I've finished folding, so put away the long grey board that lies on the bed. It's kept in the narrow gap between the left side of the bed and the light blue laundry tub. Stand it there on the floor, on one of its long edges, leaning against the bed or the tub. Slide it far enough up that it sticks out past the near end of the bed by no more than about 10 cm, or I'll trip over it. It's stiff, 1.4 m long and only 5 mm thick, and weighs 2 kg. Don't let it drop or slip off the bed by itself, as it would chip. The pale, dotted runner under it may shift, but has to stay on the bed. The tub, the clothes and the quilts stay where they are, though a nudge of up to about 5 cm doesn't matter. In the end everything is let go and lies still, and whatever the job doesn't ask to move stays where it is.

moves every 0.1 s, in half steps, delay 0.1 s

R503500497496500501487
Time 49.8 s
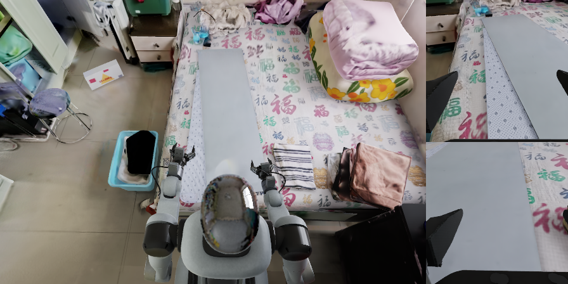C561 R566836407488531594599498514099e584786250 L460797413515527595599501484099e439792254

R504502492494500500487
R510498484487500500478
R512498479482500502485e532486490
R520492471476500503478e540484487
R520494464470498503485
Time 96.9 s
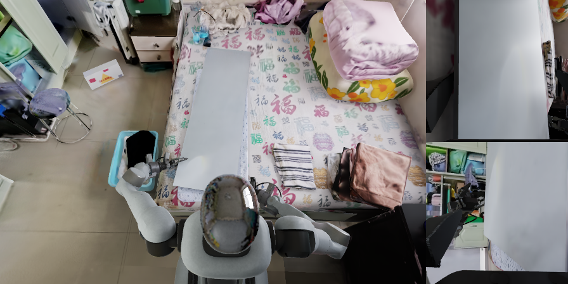C561 R522847376422527557530595496100e621769277 L454854412583540539546411495099e405751336

R479498488
R484498488
R486498490
R488498489
R490500488
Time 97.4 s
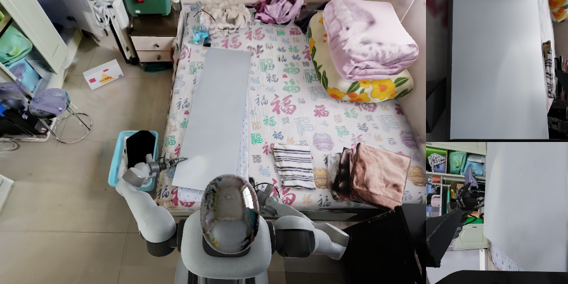C561 R520847375422527557530595496100e620769276 L454854412583540539546411495099e405751336

R491500490
R491500490
R493500490
R495500491
R495500491
R496502493
R498504492
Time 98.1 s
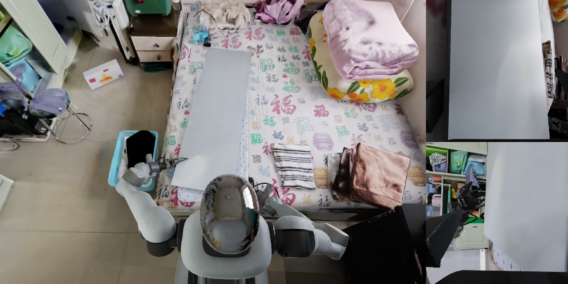C561 R520846375422526557529596497100e620769276 L454854412583540539546411495099e405751336

R500504494
R500504494
R501504496
hold
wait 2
L491500497500500500481
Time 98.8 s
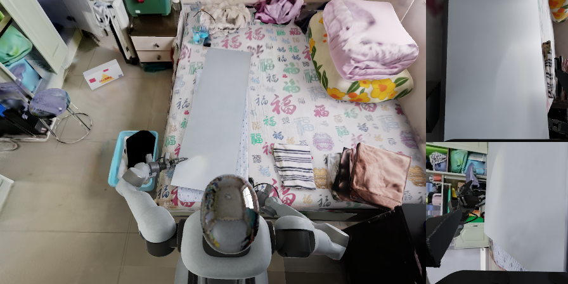C561 R519846374422526557529596497100e620769276 L454854412583540539546411495099e405752336

L484498495500500500481
L478496496500500500466
L480490502502500499475
L480484509503500497463
L479478513503498497474
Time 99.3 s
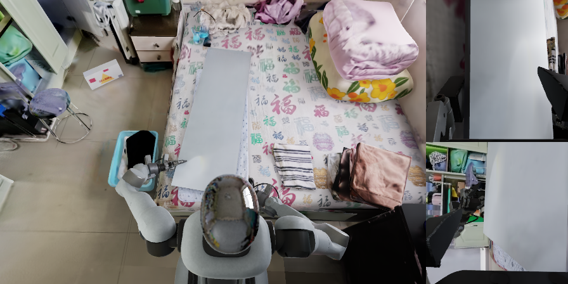C561 R519846374422526557529596497100e620769276 L451857409583542537547412496057e404752335

L478476517504498499463
L479474519506498498474
L481474519505498496462
L483476520505496496473
R501506502499502496500 L483482520506496498474
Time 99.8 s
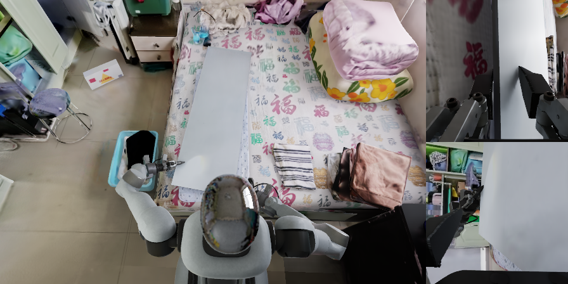C561 R519846374422526557529596496100e620769276 L449856409583542537546411496026e404752335

R501510502498504492500 L485482519506496498474
R498512501498504488500 L485480519506496498475
R498516501497502484500 L486480521506496498490
R508512498497500484500 L486478521506496498490
R515508495498500486500 L487480519
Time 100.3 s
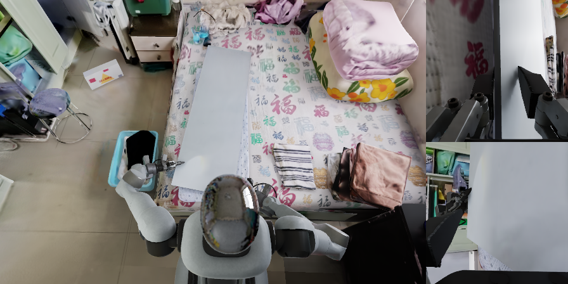C561 R519850374426536558539592493100e621769276 L449855409583541537546411495024e404753335

R522506495499500490500 L490484516
R517502495 L497490511502498499477
R517502495499500496500 L502496508500500500478
R515504495 L502496506500500500478
R516502497 L501498504
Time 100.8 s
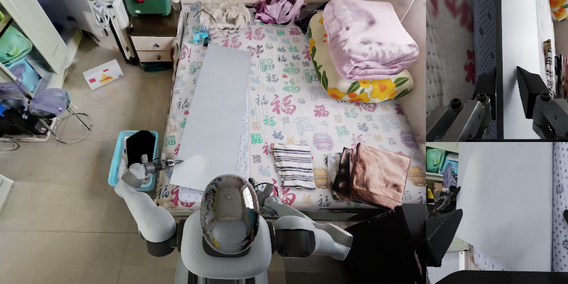C561 R523850374428540557544590493099e623766275 L447854411583541539546411495022e404752335

R515502495499500496500
R513504496
R506500498
hold
R504502499
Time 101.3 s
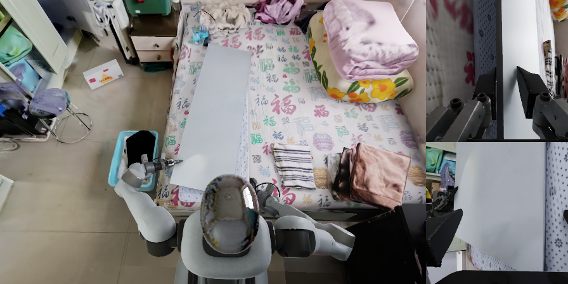C561 R525850374429541557545589493099e624765275 L447854411583541539546411495022e404752335

R504502499
R504502499
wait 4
R502498499 L502496499
R502492499 L502494499
R509482501 L503484497
R516474503 L501480496500502500490
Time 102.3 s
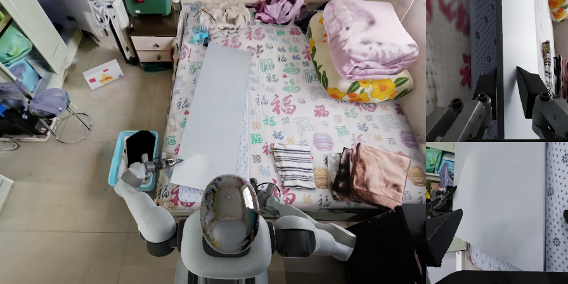C561 R526848373429541557546589492099e627762274 L448851411583540539546411495021e402748335

R532466507501502497500 L504468492500504500490
R541458510503504495500 L506464492499504503490
R555452514501504491500 L512452490498504501490
R562446518501504491500 L517444486498506501490
R565452521501502491500 L519444486498504501483
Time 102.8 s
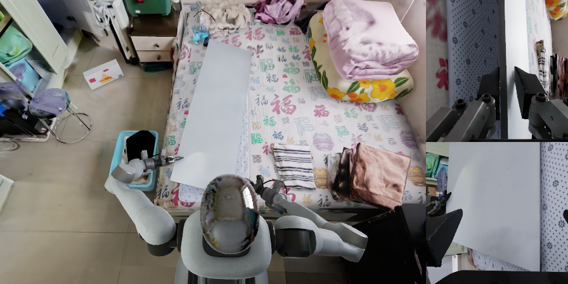C561 R540838377434545560551586491099e633753273 L450839412583541537546412494015e395737335

R562462523501502491500 L520448485498504501485
R552470519502502493500 L519458486499502498486
R554470525502502493500 L522458485498502501488
R558474526500502494500 L524456482499502504489
R557476528502502493500e511476494 L524456484499502504490
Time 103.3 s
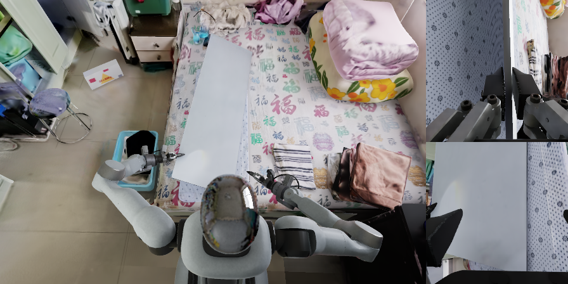C561 R554831382438549561556582491099e639743273 L455827411583543536548413493009e388724332

R557480528502502493500e509480495 L526458481500502506491
R564486530500502492500 L528458481500502508492e469460468
R567490531500504492500 L528458481500502508492e471466469
R570488537501504491500 L533456479501502510493
R573490533501504491500 L538450480501502516493
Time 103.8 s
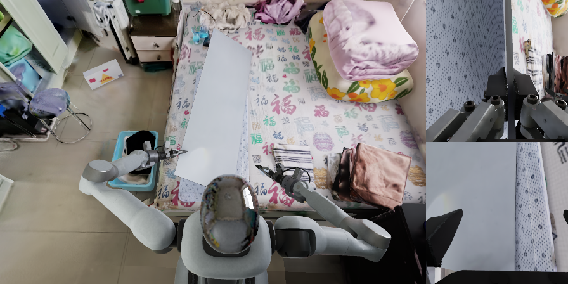C561 R565828387440552561560580490099e641738273 L460817410579549537555417492007e382714327

R560490529502504493500 L531462480502502512493
R550494524 L535462478502502514494
R546494521499502496500 L537462478502500520495
R544496520500502494500 L533468479502502514494
R531496518 L535468478502502514494
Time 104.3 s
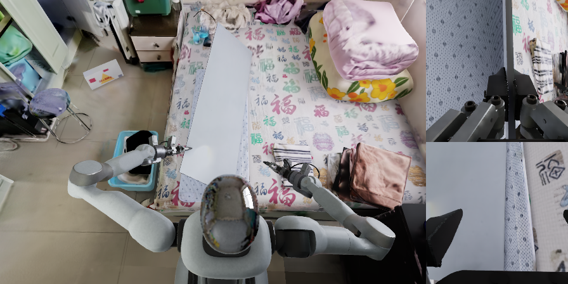C561 R576825393443554562563577490099e643735274 L469805409572557539565425490006e379705322

R522502510 L537466478502500520495
R521502508 L535470478504502513494
R514502506 L539472477504500513494
R512502505 L541472479504498520495
R510502505 L540472479504502513494
